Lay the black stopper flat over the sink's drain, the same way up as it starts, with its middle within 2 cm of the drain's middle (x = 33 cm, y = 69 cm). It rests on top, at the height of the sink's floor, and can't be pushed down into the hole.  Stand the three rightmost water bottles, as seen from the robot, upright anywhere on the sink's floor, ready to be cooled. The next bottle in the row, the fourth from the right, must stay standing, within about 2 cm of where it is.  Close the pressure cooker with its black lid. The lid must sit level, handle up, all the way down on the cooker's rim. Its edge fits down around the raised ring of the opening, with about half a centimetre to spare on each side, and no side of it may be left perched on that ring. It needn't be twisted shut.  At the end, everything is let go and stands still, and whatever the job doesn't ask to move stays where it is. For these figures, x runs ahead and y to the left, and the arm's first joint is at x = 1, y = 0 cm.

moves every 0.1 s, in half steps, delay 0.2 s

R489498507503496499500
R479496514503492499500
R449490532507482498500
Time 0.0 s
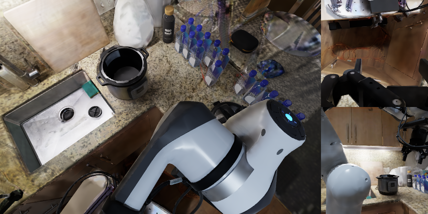C567 R515644259470595488421483559085e454577181

R425484547509474497500
R391476567516464495500
R369470579520456492500
R351468586524450491500
R344470589526446492500
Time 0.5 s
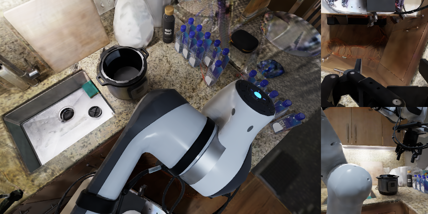C567 R502641269474596487412482544085e454577180

R342472589526444492500
R344472589525444494500
R347472592523444493500
R348466595523444495500
R348464601523444495500
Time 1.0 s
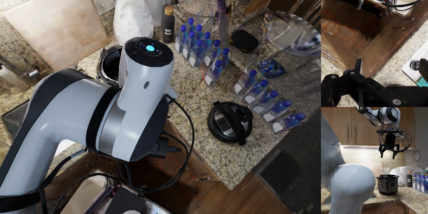C567 R475636285483598492402484512085e453578177

R349462606521444494500
R350464610520444496500
R349464612518442496500
R358466609516446497500
R369468604516450497500
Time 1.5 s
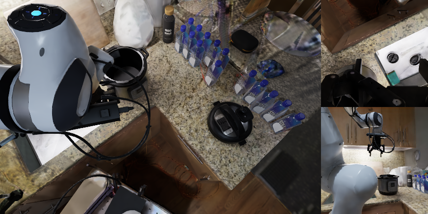C567 R442630304491600503404493471085e454576183

R392472591512456496500
R413476579510462495500
R441480563508472494500
R458484551508478496500
R480488535505486497500
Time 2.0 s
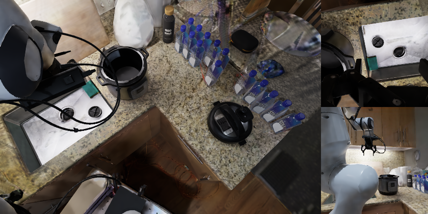C567 R420625318491599509415497447085e454574195

R492490523503492497500
R501492517503494497500
R503494511503496497500
R503496509
R503496509
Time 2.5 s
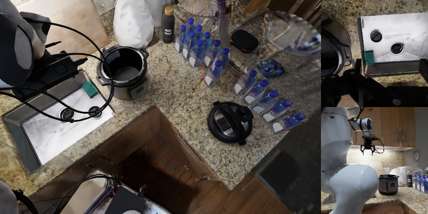C567 R417624321491599510417498444085e454574199

R502498507
R502500507
R501500504
hold
hold
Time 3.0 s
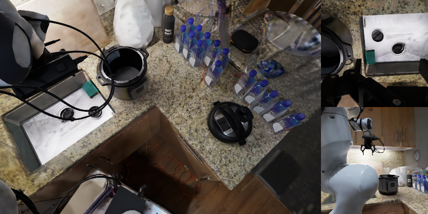C567 R418624322492599511418500442085e454574200

hold
hold
R497512503500500500460
R491526508498500499460
R482556515498500499460
R475586523498500499460
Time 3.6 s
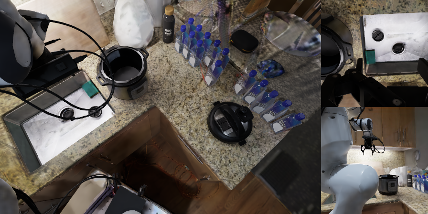C567 R418624323492599511418500442077e454574201

R466624533496500499465
R460652537497502497474
R454672544495502496483
R451680545495504496492
R449682546494504498500
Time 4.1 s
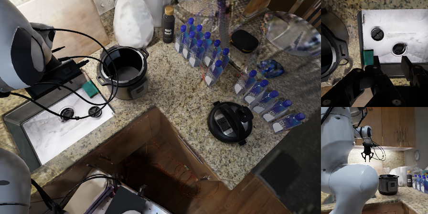C567 R411641329492599510420500440033e454575208

R451680547496506499500
R453680546496506499500
R454680544496506499500
R457682541496506499500
R460684539496506499500
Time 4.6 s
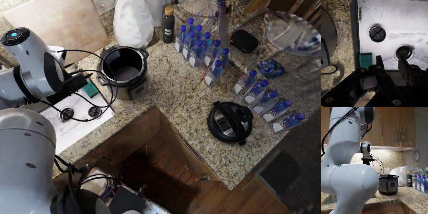C567 R401679340494600508421500438028e453580229

R465684537496506499500
R469684536496506499500
R476686534496506499500
R481686532496508499500
R487676525496508499500
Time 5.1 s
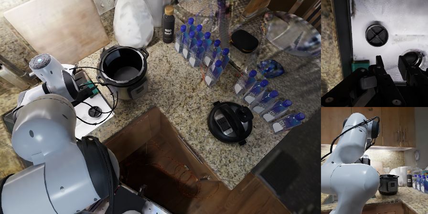C567 R394714346495600506422500437028e450592250

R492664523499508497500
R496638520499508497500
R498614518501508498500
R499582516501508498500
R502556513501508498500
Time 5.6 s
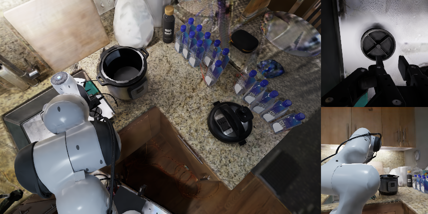C567 R391745348495600504422499437028e446608265

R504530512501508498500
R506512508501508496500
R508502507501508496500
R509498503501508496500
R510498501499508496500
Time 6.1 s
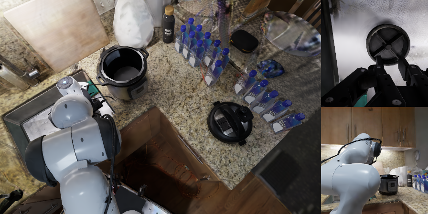C567 R390752349494600505422498437028e444614269

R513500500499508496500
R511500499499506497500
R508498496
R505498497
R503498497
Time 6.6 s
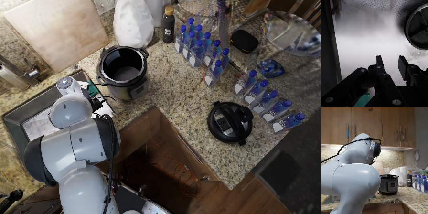C567 R391752350495600505420499439028e444614269

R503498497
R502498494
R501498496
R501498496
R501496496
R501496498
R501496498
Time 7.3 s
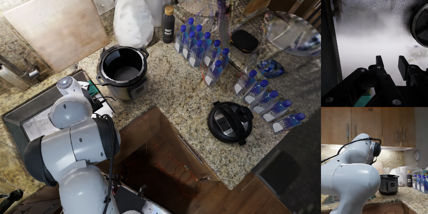C567 R391752350495600505420499440028e444614269

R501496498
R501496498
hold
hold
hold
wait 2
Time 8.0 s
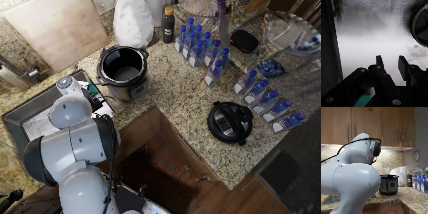C567 R391752350496600505420499440028e444614268

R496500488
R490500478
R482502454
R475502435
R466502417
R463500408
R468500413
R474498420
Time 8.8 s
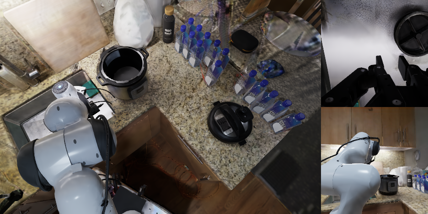C567 R386753339496600502421499439028e441611266

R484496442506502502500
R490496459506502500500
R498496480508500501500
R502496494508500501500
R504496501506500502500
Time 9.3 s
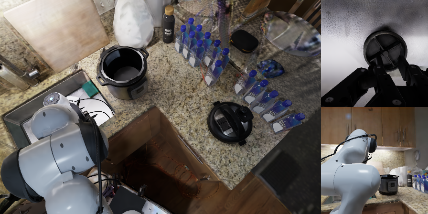C567 R382753327497600502421499439028e439607262

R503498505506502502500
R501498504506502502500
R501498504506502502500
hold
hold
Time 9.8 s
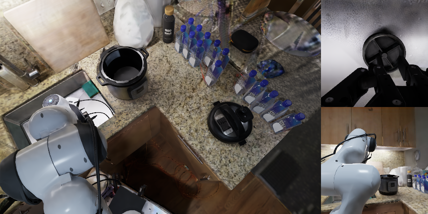C567 R382753327496600503420499440028e438606261

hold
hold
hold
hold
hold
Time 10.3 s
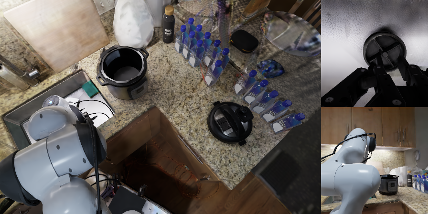C567 R382753327496600505420500440028e438606261

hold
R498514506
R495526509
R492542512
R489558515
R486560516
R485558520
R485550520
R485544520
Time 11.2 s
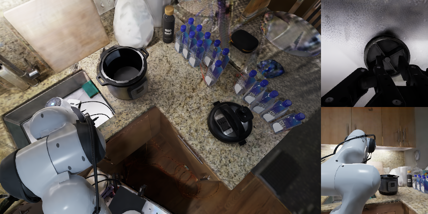C567 R383757327497600505420501440028e437608262

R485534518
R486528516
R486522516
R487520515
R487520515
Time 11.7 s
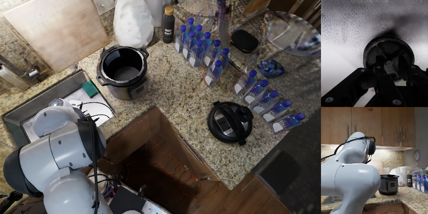C567 R383761327497600505420500440028e436612264

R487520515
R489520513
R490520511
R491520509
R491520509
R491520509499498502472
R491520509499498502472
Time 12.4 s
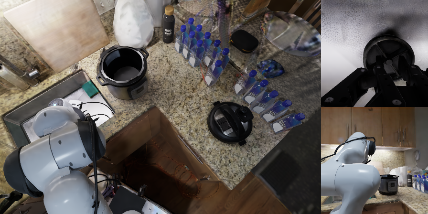C567 R382761328497600505420500440028e436612264

R489520509499498502475
R492520506497500501484e498520512
R495522503497500501488
R495522503497500501488
R495522503497500501488
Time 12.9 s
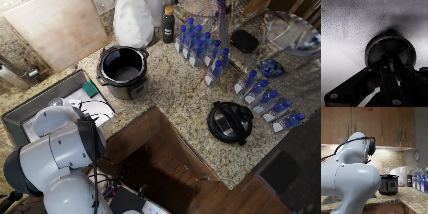C567 R382761329496600506420501440013e435612264

R495522503
R495522503
R495522503
R495522503
R491510503
R488498504
R472478514
R458456524
R430454538
R411460546
R394472553494500498490
R384488558492502499490
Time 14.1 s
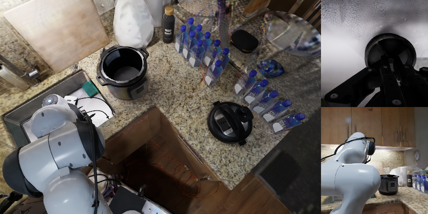C567 R374755334496600508421502439013e433614264

R379500561491502501490
R379508565491504501490
R394524560493504502490
R409538552492504504490
R437550536491502503490
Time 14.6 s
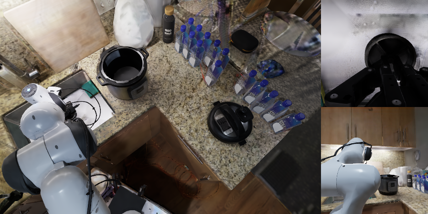C567 R354751345497600509421503439013e426624266

R460554525491502503490
R478548516491502501490
R487538508493502502490
R492522504493500502490
R496510501493500502490
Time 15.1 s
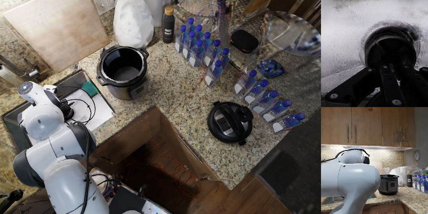C567 R346760350497600508420502439013e421637268

R496502499493500502490
R499504496493500502490
R500502494493500502490
R500502494491500501490
R500502494494500500490
